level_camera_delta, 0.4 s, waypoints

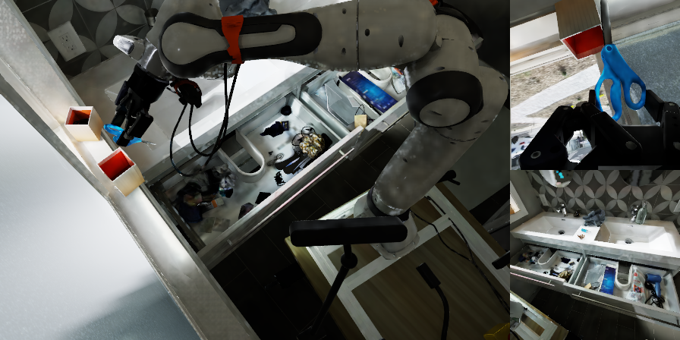R -293 632 413, -58 65 -49, 47 -23 -85, 62. Camera 972, 0 89 46, 100 -1 0

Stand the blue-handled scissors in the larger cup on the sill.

R498498482506495507461
